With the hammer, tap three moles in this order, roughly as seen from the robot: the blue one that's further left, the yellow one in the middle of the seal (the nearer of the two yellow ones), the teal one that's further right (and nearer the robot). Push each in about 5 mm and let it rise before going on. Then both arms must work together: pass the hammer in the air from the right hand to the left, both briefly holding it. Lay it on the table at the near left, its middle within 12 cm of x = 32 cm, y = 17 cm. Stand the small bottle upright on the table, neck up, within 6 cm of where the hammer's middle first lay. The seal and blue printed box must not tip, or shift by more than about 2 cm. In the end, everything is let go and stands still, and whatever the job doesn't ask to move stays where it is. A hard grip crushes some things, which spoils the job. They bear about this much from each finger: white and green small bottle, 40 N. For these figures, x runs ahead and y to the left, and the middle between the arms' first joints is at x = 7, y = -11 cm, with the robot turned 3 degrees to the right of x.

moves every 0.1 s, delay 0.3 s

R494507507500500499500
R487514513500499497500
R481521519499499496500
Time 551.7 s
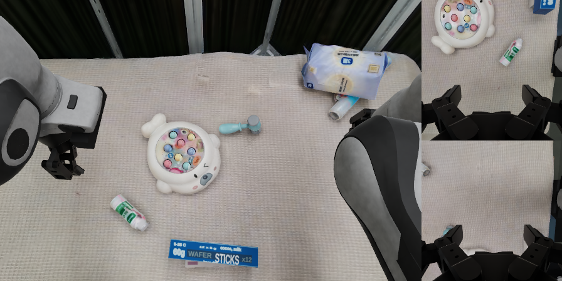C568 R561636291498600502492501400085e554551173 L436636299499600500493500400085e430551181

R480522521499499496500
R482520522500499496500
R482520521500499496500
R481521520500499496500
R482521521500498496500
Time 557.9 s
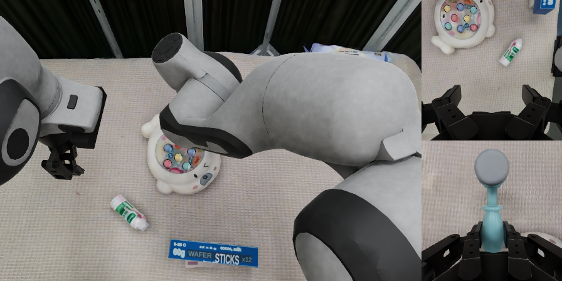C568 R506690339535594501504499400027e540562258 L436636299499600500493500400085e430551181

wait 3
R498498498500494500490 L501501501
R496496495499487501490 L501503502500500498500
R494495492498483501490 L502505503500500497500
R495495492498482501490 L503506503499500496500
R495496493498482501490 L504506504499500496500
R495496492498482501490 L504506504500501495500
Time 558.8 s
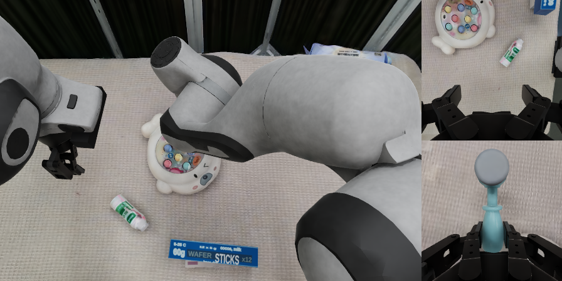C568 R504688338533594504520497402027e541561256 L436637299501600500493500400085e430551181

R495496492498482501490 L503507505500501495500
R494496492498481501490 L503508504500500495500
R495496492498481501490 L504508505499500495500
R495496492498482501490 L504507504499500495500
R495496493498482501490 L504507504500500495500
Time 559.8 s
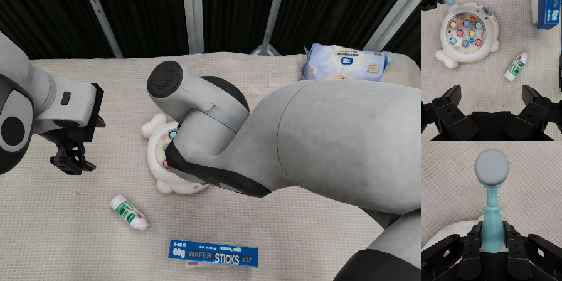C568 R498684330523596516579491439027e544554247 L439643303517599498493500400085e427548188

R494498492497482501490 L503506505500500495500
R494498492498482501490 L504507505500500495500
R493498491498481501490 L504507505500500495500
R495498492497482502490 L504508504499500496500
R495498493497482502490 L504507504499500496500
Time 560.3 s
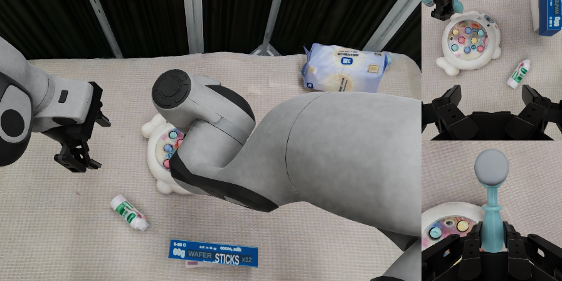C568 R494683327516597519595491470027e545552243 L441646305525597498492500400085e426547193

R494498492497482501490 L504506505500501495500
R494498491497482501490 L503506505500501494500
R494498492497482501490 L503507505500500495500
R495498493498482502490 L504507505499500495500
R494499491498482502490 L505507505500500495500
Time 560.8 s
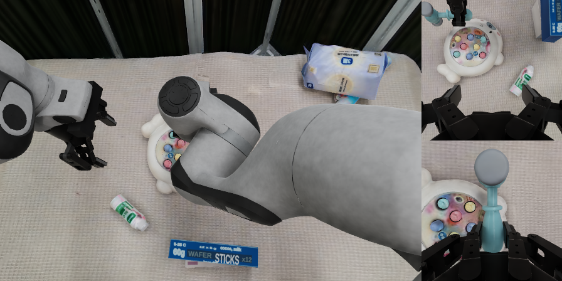C568 R491682323508598518599491505027e546551240 L442650307533594497492500400085e425546197

R493499491497482501490 L503507505500500495500
R494499492497482501490 L503507505500500496500
R494499493497481501490 L504507505499500495500
R494500492497482502490 L504507506499500495500
R494500491497482501490 L503507505500501495500
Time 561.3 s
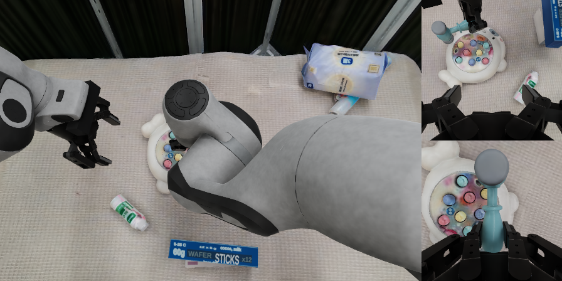C568 R488681319500599515592494539027e547550238 L444653309540591497492500400085e424545203

R494500492498482501490 L504505504500501496500
R497499495499490501490 L502503503
R497499496498492501490 L501503503500500498500
R496500495498488501490 L502503503500500497500
R495501494498488501490 L502504502
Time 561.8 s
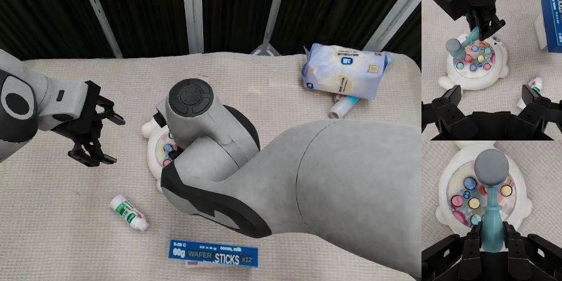C568 R485681315495599510576497565027e547549237 L445656311546588496491500400085e424544208

R495501495498489501490 L502504503500500498500
R495501494498487501490 L502503503500500498500
R496501496498491501490 L501503502
L501502501
hold
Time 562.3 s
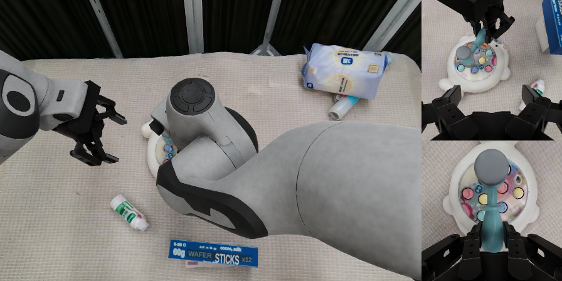C568 R483682312492600506559500581027e547549237 L446657311550587496491500400085e424544210

hold
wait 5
R497506500
R494512501
R495516502
R499515502
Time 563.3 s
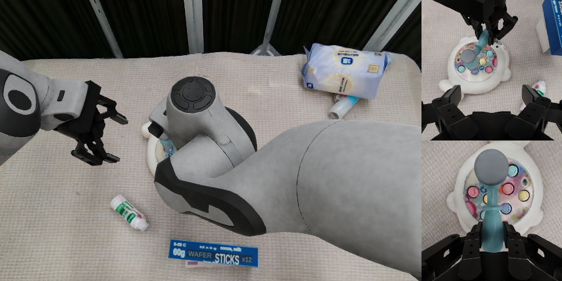C568 R483682312492600505557501582027e548550239 L446658312550586496491500400085e424544211

R501510502
R500507500
R499504500
hold
R500492501
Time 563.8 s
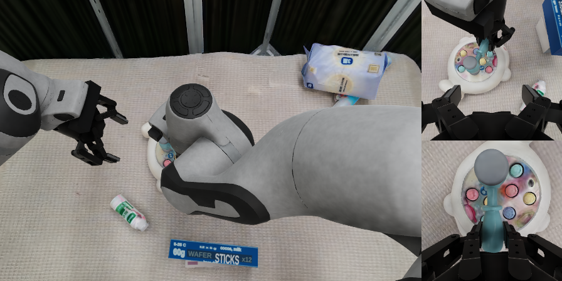C568 R481689312491600504557501582027e548552244 L446658312550586496491500400085e424544211

R500482501
R509483493
R517491485
R522505481
R520508484
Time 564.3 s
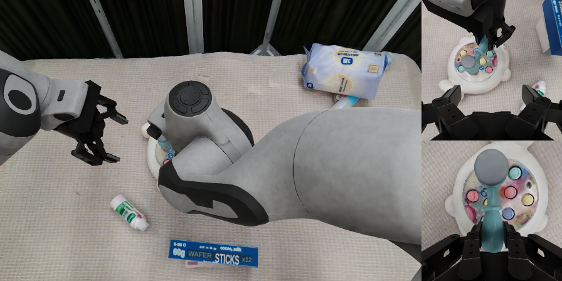C568 R482684312492600505557501582027e548551241 L446658312550586496491500400085e424544211

R510511492
R503512497
R499511502
R500509502
R500503501
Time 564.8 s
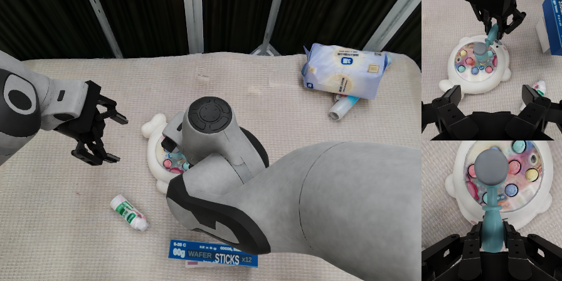C568 R489688305492600505557501582027e548548235 L446658312550586496491500400085e424544211

hold
R500491500
R501482500
R508482493
R513490486
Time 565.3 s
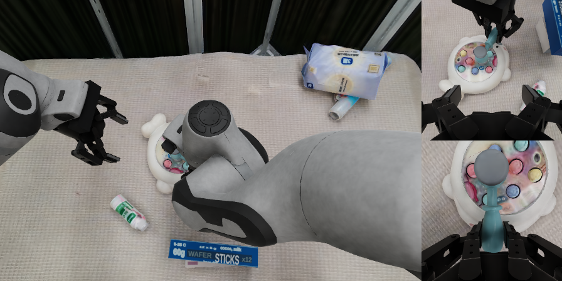C568 R489689306491599505557501582027e548549236 L446658312550586496491500400085e424544211

R517502482
R516506485
R509510492
R503512498
R499511502
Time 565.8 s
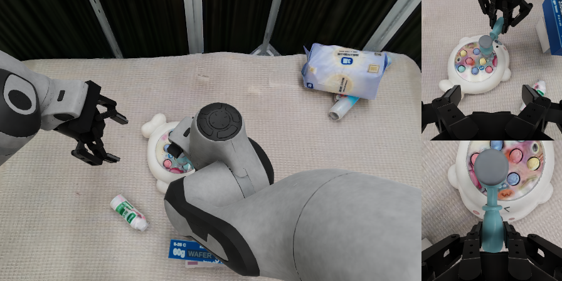C568 R494686300492600504557501582027e545546227 L446658312550586496491500400085e424544211

R501509502
R501504501
hold
R500491500
R501481500
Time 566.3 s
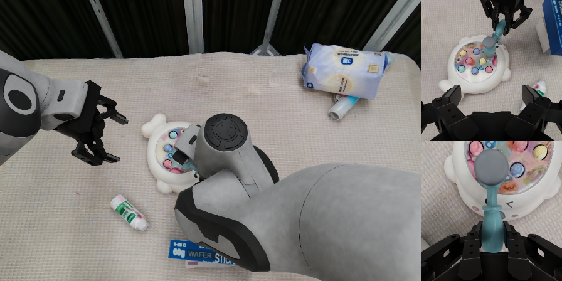C568 R495690300491600505557501582027e546547228 L446658312550586496491500400085e424544211

R500474500
R498474499501499500490
R491479502501495503490
R487479507501491505490
R479486509502488506490
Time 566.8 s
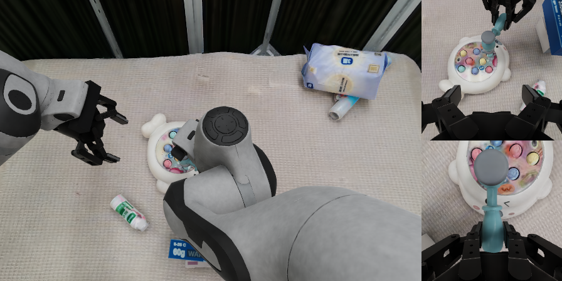C568 R494681300491599505556500583027e543545220 L446658312550586496491500400085e424544211

R477493510503486507490
R476501509503485508490
R477502510502486508490
R486500507502492504490
R488499505502493503490
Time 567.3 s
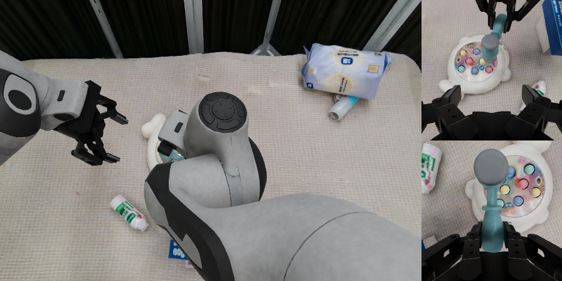C568 R484676304479598506535502593027e542545218 L446658312550586496491500400085e424544211

R488500504502492503490
R486500506501493504490
R490501506501495504490
R494500504502496503490
R494500503502496502490
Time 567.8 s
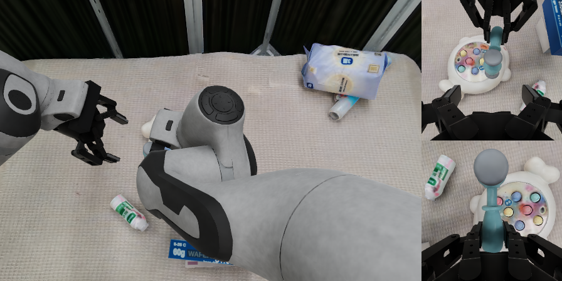C568 R476676307471596504520502598027e544546226 L446658312550586496491500400085e424544211

R492500503501496502490
R492500504501496502490
R494500504501496502490
R495500503501497501490
R498501501
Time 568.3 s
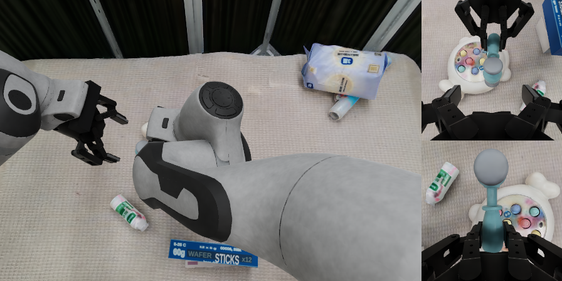C568 R472676308467594504513501599027e544547230 L446658312550586496491500400085e424544211

R500501501
R501500500
hold
hold
L506509499
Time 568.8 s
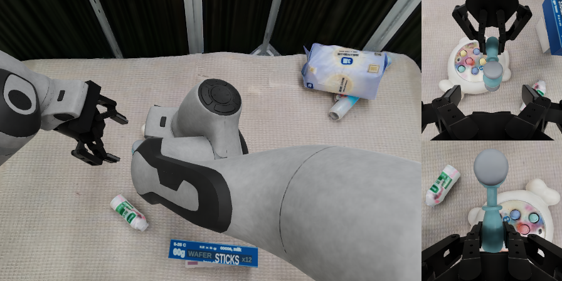C568 R471676309465594503510500599027e545548232 L446658312550586496491500400085e424544212

L512518499
L511517499
L508513500501500501479
L506508500502500501479
L508512498501500501482
L507512498500500501491
L504508500
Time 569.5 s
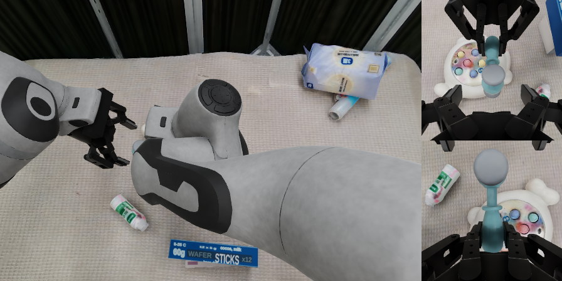C568 R471676309466594504510500600027e545548232 L451664311550587496491501400073e425544215

L503505501
L505506500
L505507500
L504508500
L502504500
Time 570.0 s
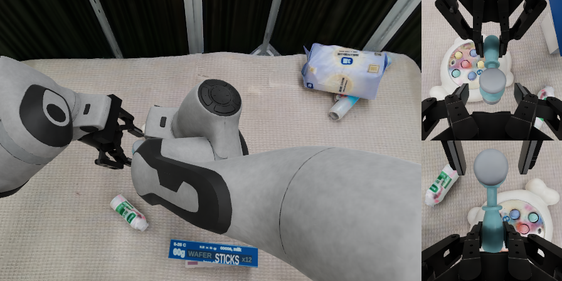C568 R471676309466594504510500599027e545548232 L453669311549587496491500400064e426544218

L501502500501500500460
L500499500501500500460
L500500500500500500461
L500500499500500500470
L500500499500500500479
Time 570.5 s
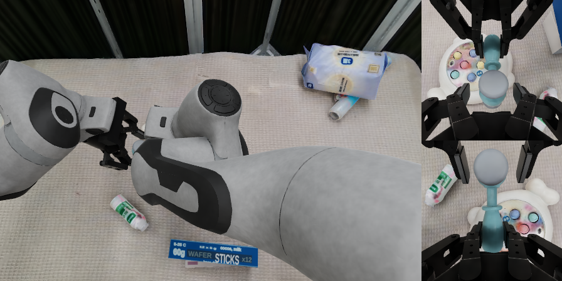C568 R471676309466594504510500599027e545548232 L454671311549587496491501400052e426544219

L500500500500499500488
L500500500500500500488
L500499500500500500488
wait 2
R500500500500500500540
R500500500500500500540
R500500500500500500540
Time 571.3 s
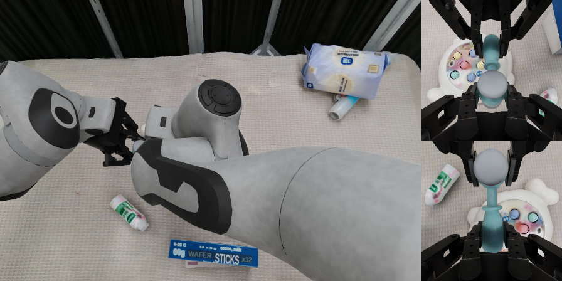C568 R471676309466594504510500599027e545548232 L454671311549587496491501400034e426544219

R500500501500500501540
R507495500500500501540
R514490499500500500532
R514487491499503499524 L489499500
R507489485499505500515 L479496500500501500490
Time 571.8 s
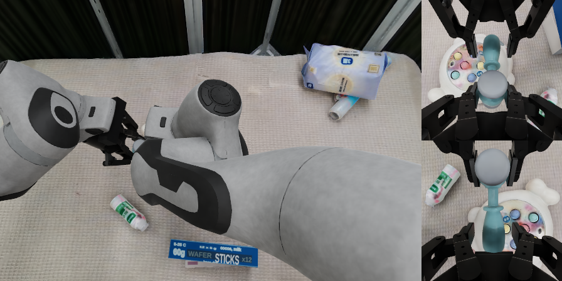C568 R472675309465594504510500599061e544547229 L454670311549587496491501400034e426544219

R497495481499507500507 L470496495500505500490
R493500482499508500500 L470498490500509500490
R486504482499508500500 L473504484500513500490
R484507482499509500500 L476508481500515499490
R483510482499509500500 L478511479499516499490
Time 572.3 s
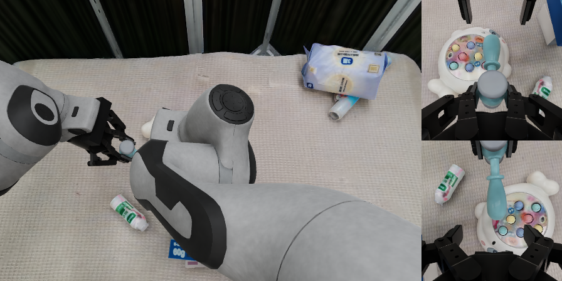C568 R474671302466594505520502598085e542545219 L444670309548587493484501401034e425544219

R483510483499508500500 L477512480499516500490
R483511484499508500500 L477512481500515500490
R484511485499509500500 L478513481500515500490
R483512484499508500500 L478515480500515499490
R483513484499508500500 L478515481499515500490
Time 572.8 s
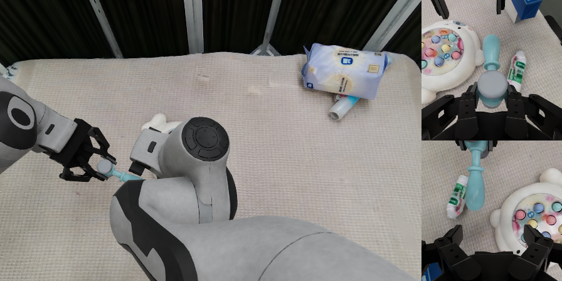C568 R465675293467594508535505594085e540546219 L432675298545587479456500410034e424544221

R483513485499508500500 L478515481500515500490
R483513484499508500500 L478515481500515500490
R484514484499508500500 L479517481500514499490
R485513486499508500500 L479517482500514500490
R491509492500504500500 L488511490500508500490
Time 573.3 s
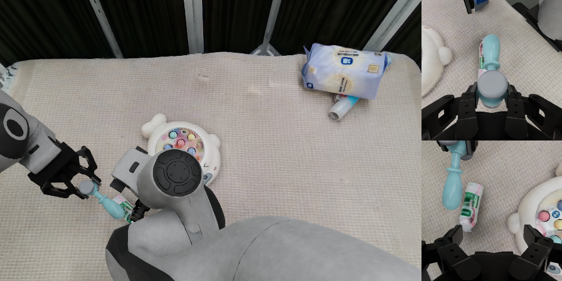C568 R457681284468594510549507587085e539547226 L421682287537587467433500426034e423545225

R493507494500503500500 L490509492500506500490
R493507495499505500500 L489509491500508500490
R490509491499504500500 L487512489500508500490
R492506494 L492509493500505500490
R495504498500502500500 L493506495500504500490
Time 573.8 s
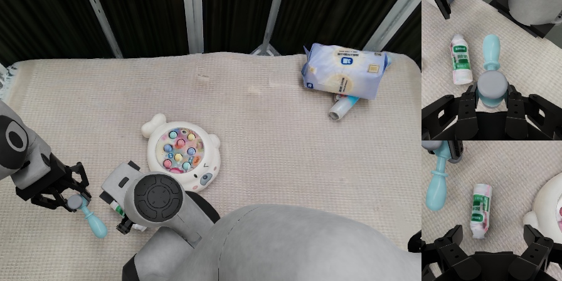C568 R452686279470595512558508581085e537549231 L413688280531586460421500439034e423545230

R495504497 L494505496500504500490
R495505496500502500500 L494506496500503500490
R496505497 L495506496500503500490
R496504497500502500500 L495505496501504500490
R495504497 L495505497501504500490
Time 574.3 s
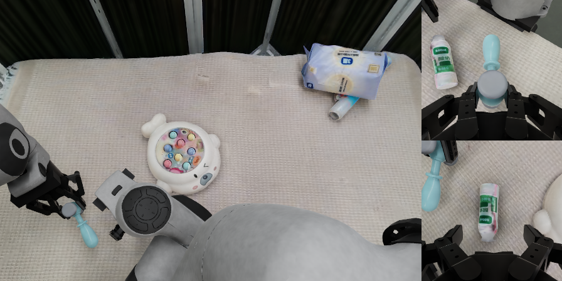C568 R449689276471595512561509579085e534550232 L410691277528586457416500445034e423546233

R496504498 L495504497
R498503499 L497503498
L498501500
L500501500
hold
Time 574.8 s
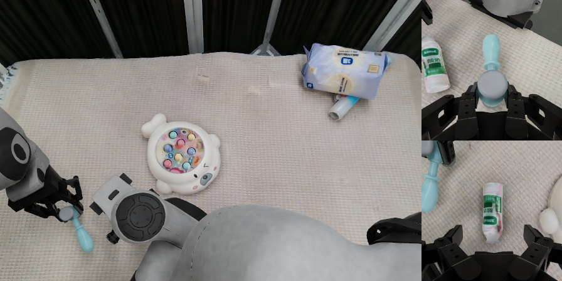C568 R447690275471595513562508578085e531551232 L408693275526586456414500449034e423546234

R494508504500501500500 L499509500500500501490
R489517507 L499516501501500503490
R485526508 L500518501
R485528509 L503514501
R492522506500500501483 L501509501
R496519503500500501483 L500509501
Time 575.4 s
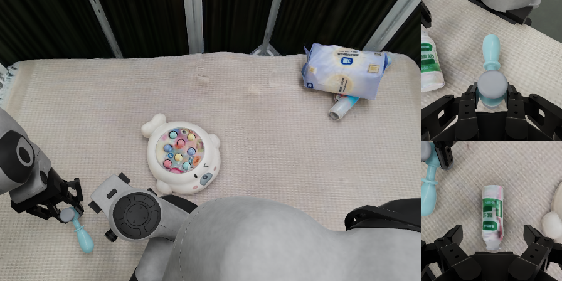C568 R444696276471595513563509577085e526554236 L408698275523587457414498450034e423547238

R501515500500500500486 L500506501
R499513500500500500495 L501502501
R498507500500500500460 L500499501501499500540
R499502501500500500460 L500499501501499500540
R500500500500500500460 L501500501500500500540
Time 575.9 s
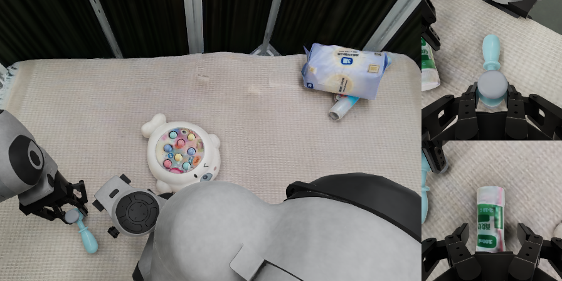C568 R442706278471595513563509577068e518561241 L408702275523587457414498449034e424548242

R500499499500500500466 L501500500500500500540
R500500499500500500475 L500492502500500500533
R501500500500500500484 L498483504500500500524
R503488502500500500486 L497474505500500500515
R506476504500500500486 L496472504500500500506
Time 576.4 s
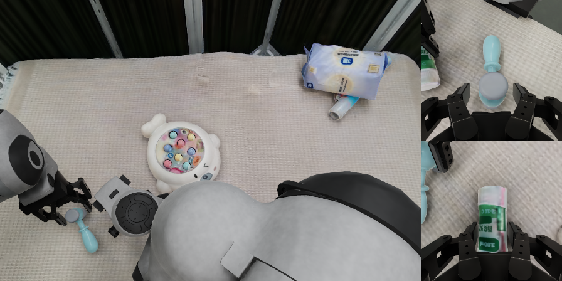C568 R442707278471595513563509577040e518561241 L408701276523588457414498449070e424548240

R509465507500500500486 L496473504
R509464506 L496473504
R508469504 L497475504
R506472503 L497478503
R504484501 L498489501
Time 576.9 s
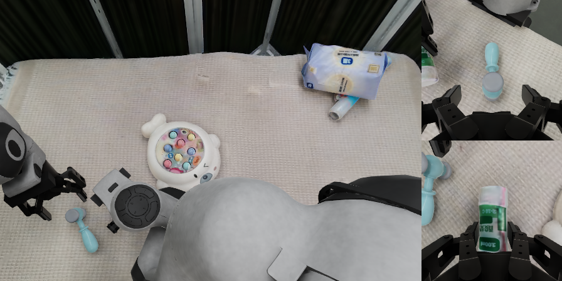C568 R444695281471595513563509577040e526556239 L406687279523588458414499449085e422545229

R501495500 L499497500
R499502498
hold
hold
hold
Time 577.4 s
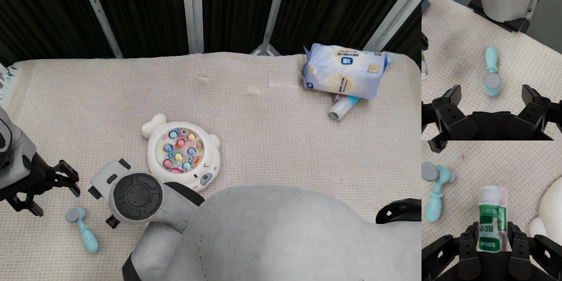C568 R446688281471595513563509577040e533551235 L406682279523587458414498449085e422544224

hold
hold
hold
R506496505496505502490
R512491510492509504490
R519487515489511506490
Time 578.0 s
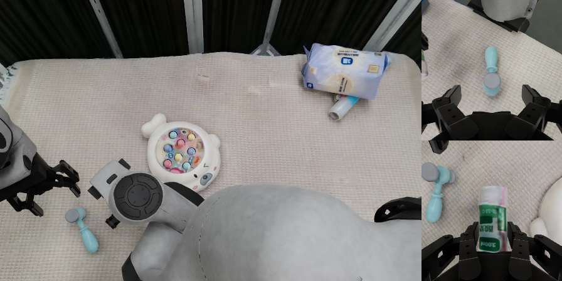C568 R446688281471595513563509577040e535551236 L406682279523588458414498449085e422544224

R519486514488513506490
R518487511487513507490
R517488512487512506490
R517488513488512507490
R516489513488513507490
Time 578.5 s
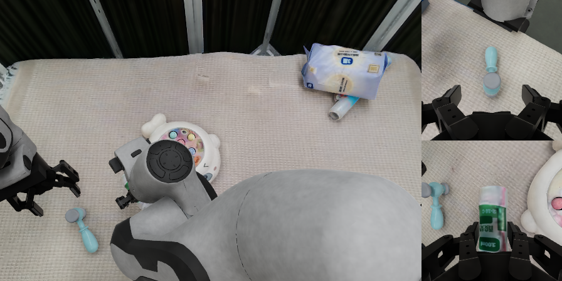C568 R454682288463593502577529557040e543550237 L406682279523588458414498449085e422544224

R517490512488513507490
R517491512487512507490
R516491514487512507490
R516492514487513507490
R517493513488513506490
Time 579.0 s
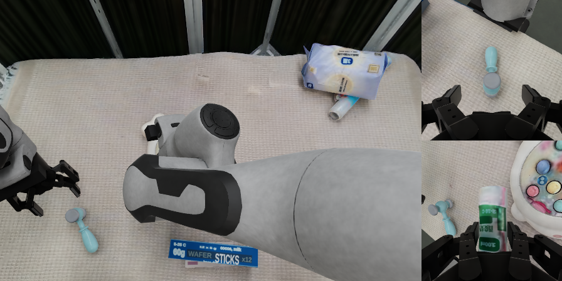C568 R463677296451587492583549528040e552549237 L406682279523588458414498449085e422544224

R516493512488513506490
R516494513488513507490
R516495514488513507490
R517497514487513507490
R517497513487512507490
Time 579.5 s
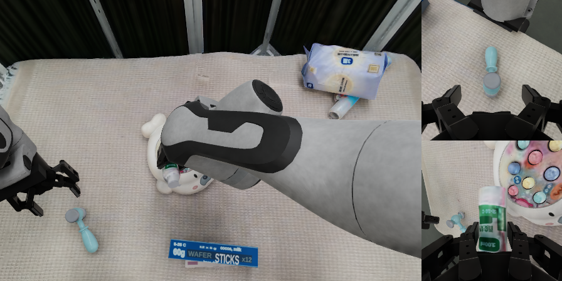C568 R472673303439578487579561495040e561550239 L406682279523588458414498449085e422544224

R515497514488512507490
R517498514488513506490
R516499514487513506490
R516500513487513507490
R516501514488513507490
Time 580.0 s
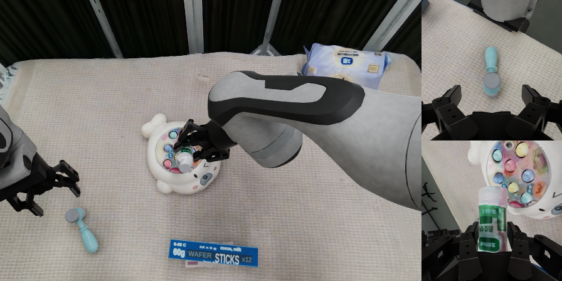C568 R481672311426567488566565462040e570553243 L406682279523588458414498449085e422544224

R517501514488513507490
R516501514487513506490
R516502515488513507490
R517504514488513507490
R517505514488513507490
